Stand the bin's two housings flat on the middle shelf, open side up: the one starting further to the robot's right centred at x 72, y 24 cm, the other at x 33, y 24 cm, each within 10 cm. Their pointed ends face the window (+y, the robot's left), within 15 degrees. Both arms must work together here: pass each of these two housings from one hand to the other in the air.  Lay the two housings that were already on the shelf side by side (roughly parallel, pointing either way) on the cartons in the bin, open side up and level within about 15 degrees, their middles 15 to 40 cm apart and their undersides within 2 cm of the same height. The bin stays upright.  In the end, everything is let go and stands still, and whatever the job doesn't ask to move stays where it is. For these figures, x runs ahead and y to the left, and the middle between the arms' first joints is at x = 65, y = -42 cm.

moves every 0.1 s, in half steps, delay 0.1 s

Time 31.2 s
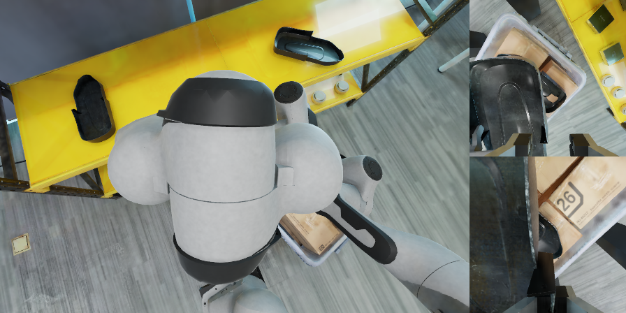C577 R564718277465594501487497401002e582593188 L552693314532595497513498599030e493561256

R500496508 L499494499
R502498496
R501496499
R500496500
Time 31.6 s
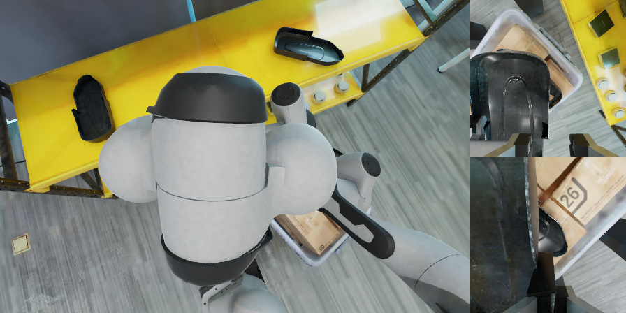C577 R564718279465594502485497401002e582594190 L552692314533594499508498600030e491560256

hold
hold
hold
hold
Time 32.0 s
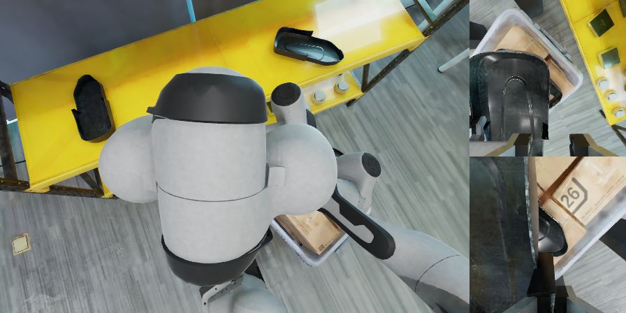C577 R564718279465594503485497401002e582594189 L552692314533594499508498600030e492561255

hold
L510526499
L521554499499502501500
L532584502
L537592501497502503500
L534584498
